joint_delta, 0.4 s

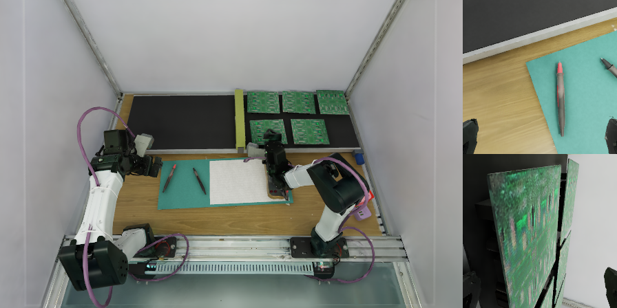R joints 32 101 35 43 28 -80, 405 -148 93, 93 2 -36, 36 3 93, 88. L joints 9 60 51 -51 13 21, 265 305 171, 53 -15 -83, -27 -96 0, 88. Camera -164 7 950, 51 0 -86, 0 -100 0

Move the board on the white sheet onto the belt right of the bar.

R534320520268535520495 L500500500500500500501
